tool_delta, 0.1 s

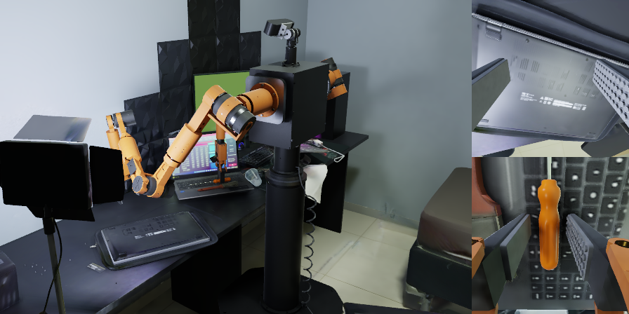R -73 854 2029, 0 100 -1, -30 1 95, 34. L -420 757 1592, 12 99 8, 71 -14 69, 73. Camera 897, 0 34 94, 100 0 0

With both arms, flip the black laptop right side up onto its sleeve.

R500500500500500500502 L495497507492497501500
